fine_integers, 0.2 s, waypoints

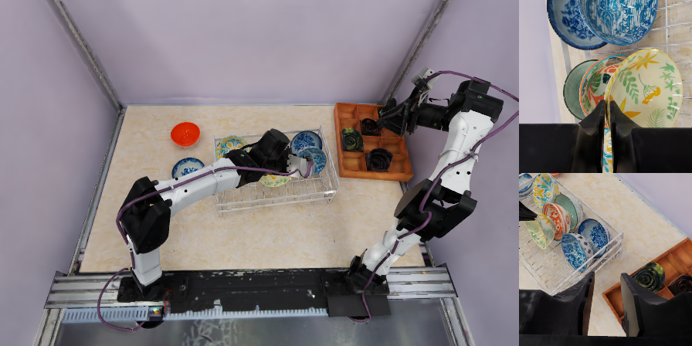R 383 -364 338, 59 74 -32, 78 -63 -2, 30. L 352 -82 179, 52 -56 -65, -77 2 -63, 3. Camera -137 7 924, 51 -3 -86, -3 -100 2
38253,-36415,33763,-19935,-9321,-14186,2998,35156,-8247,17935,-17296,21961,-12784,299

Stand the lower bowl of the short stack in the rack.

38258,-36405,33759,-19931,-9322,-14173,3036,35604,-7970,16259,-17704,22087,-12810,0
